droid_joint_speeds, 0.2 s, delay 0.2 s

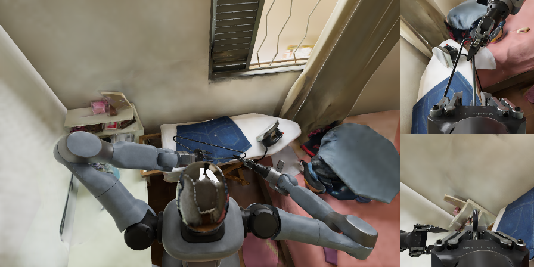R joints -122 15 55 114 108 -6 -44, 375 -207 449, 58 81 -1, 45 -33 -83, 7. L joints 101 59 -64 -133 -77 0 -8, 362 -80 472, 32 -72 -62, -87 3 -48, 34. Camera -152 16 1485, 55 -4 -83, -7 -100 0

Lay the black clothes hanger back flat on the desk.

[0.00, 0.00, 0.00, 0.00, 0.00, 0.00, 0.00, 1.00, 0.15, 0.11, -0.02, 0.07, 0.03, -0.02, -0.11, 0.66]
